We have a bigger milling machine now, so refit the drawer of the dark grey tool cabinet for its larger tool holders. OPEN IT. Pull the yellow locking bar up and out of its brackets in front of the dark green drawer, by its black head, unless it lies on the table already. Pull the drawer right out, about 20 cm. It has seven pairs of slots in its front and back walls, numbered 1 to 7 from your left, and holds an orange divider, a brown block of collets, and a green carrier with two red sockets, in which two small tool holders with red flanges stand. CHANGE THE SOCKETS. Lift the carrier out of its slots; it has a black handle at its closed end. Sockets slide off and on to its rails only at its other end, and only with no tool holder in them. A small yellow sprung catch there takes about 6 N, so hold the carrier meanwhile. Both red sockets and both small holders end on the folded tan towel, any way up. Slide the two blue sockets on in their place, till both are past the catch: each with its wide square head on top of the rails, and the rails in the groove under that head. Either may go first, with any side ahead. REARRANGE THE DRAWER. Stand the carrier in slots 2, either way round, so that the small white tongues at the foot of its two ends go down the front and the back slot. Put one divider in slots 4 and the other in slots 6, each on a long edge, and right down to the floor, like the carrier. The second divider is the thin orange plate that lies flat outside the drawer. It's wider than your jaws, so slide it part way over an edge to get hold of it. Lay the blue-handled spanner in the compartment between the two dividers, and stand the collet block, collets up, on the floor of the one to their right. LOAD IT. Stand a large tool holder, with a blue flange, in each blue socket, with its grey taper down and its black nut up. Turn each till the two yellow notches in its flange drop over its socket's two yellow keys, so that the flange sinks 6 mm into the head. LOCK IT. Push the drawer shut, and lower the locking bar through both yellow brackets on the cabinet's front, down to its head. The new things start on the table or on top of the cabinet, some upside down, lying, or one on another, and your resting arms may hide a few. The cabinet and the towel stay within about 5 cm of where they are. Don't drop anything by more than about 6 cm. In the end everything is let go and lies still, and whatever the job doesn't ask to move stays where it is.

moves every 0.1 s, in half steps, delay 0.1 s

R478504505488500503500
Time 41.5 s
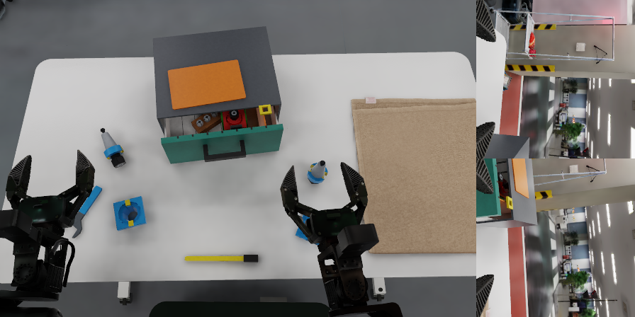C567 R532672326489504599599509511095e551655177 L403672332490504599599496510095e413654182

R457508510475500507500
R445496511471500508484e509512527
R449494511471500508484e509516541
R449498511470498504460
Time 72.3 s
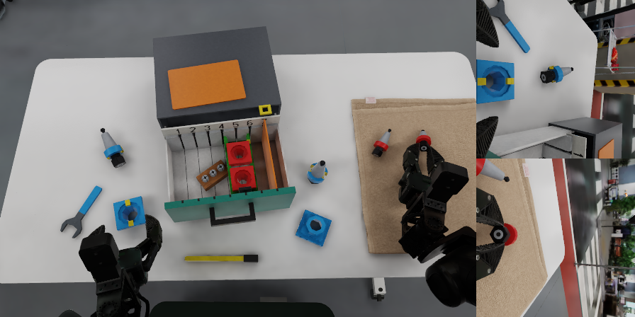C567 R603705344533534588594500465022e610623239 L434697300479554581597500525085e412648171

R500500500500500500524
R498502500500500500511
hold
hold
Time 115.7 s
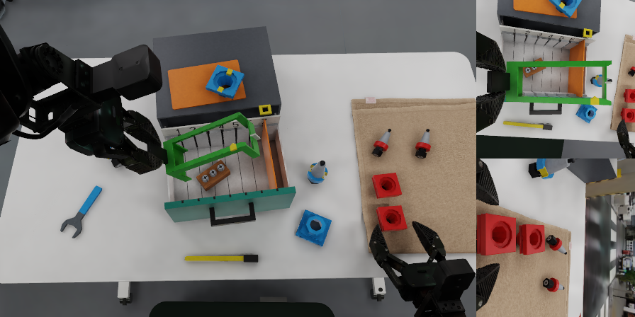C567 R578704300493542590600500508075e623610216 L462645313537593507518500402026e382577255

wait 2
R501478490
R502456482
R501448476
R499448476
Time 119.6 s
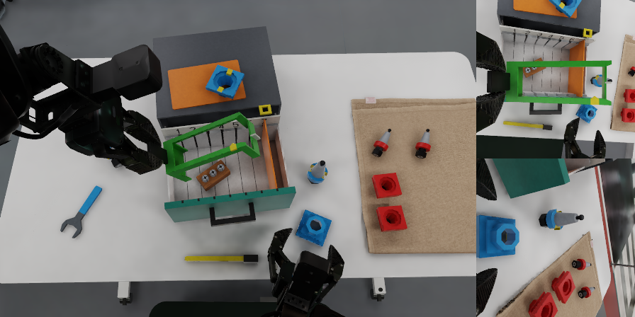C567 R534706293534554577592500460084e586653203 L462645313537593507518500402026e382577255

R507526507e473510461
R508530503
R511528507
R505520505
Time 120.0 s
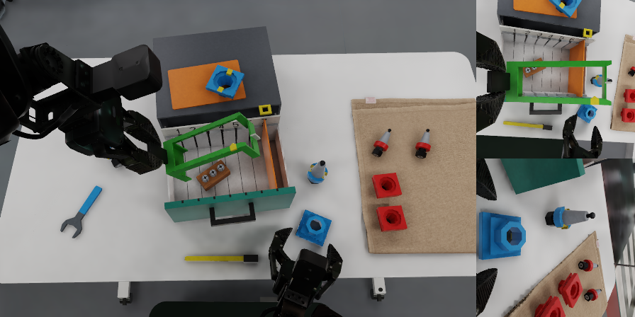C567 R535711295534554577592500460084e583655198 L462645313537593507518500402026e382577255

R504514503e481504474
R503512506e478506471
R508518499
R506516503
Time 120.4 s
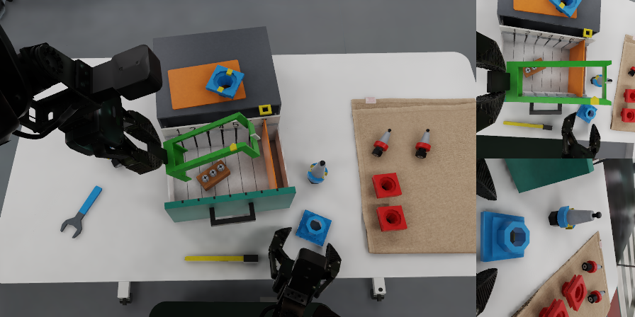C567 R535713295534554577592500460084e580655196 L462645313537593507518500402026e382577255

R504514503
R502508504e488502487
R502502504e490502487
R504502498
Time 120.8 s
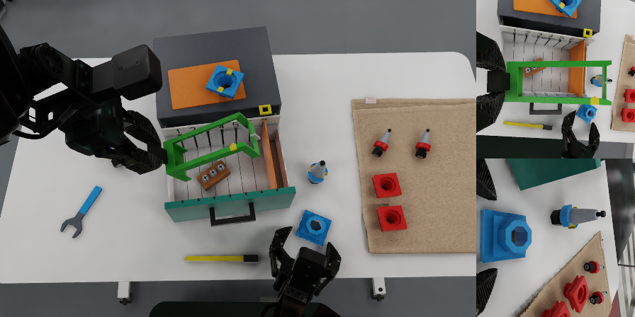C567 R535715296534554577592500460084e579656195 L462645313537593507518500402026e382577255

hold
hold
hold
hold
R500500500500500502460
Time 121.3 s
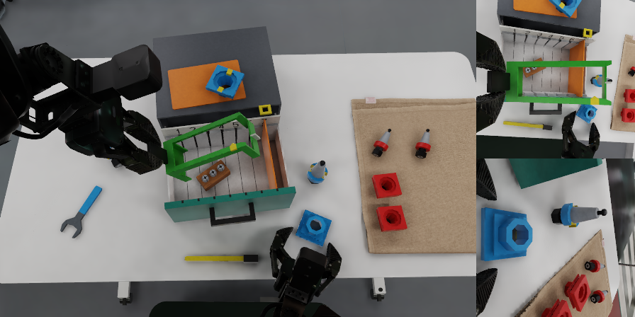C567 R536715296534554577591500460084e578656194 L462645313537593507518500402026e382577255

R500500500500500502460
R500500500500500500460
R500500500500500500460
R500502500500500500460
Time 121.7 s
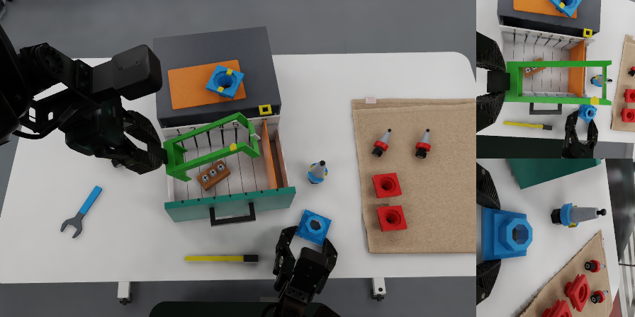C567 R536715296534554577591500460064e578656194 L462645313537593507518500402026e382577255

R500502500500500500460
R500492500
R500482500
R500462500
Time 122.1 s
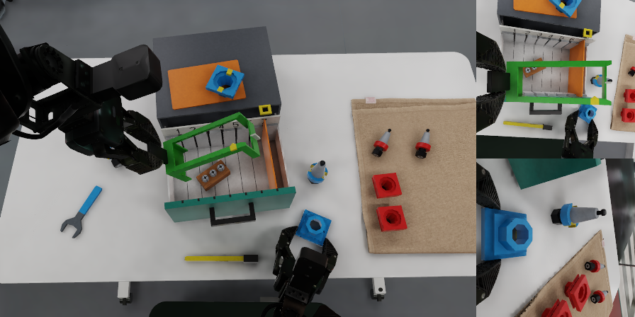C567 R536714296534555577591500460064e578656194 L462645313537593507518500402026e382577255

R500452500e497496480
R501442504511498491490e487500473
R503440506520498481490
R501442504523498477490
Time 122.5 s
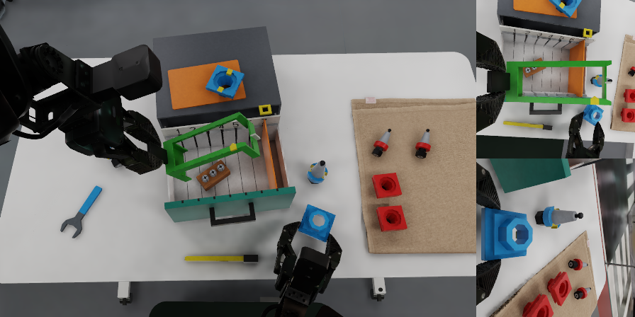C567 R537703297537546581592496460064e578655191 L462645313537593507518500402026e382577255

R497440504527496474490
R497434508527494474490e483500480
R497432508527494472490e481500474
R501428506525496473490
